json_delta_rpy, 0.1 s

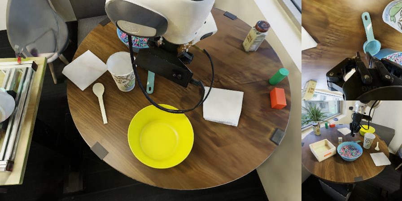R 683 14 82, 0 34 -94, -88 45 17, 23. Camera 604 -373 563, 3 45 -89, 100 -7 0

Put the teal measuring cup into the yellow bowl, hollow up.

{"arm": {"position": {"x": -0.5, "y": 0.1, "z": 0.4}}}
